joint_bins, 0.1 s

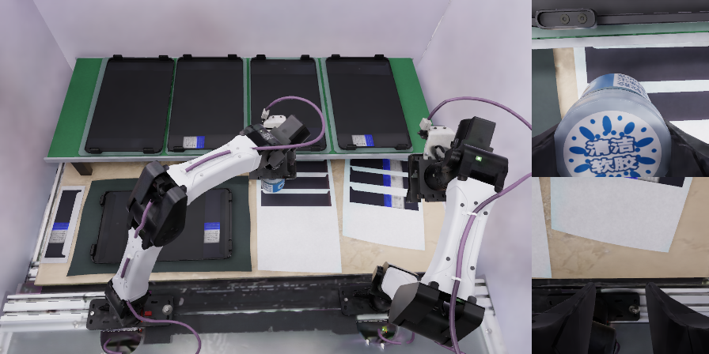R joints -26 61 74 -79 -11 -23, 179 -370 223, 43 -1 -90, -2 -100 0, 41. L joints -52 121 106 -52 -20 -46, 320 -54 101, 48 -8 -88, -6 -100 6, 67. Camera -180 19 963, 49 -6 -87, -6 -100 3

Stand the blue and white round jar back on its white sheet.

128 128 128 128 128 128 114 128 129 124 135 128 129 86
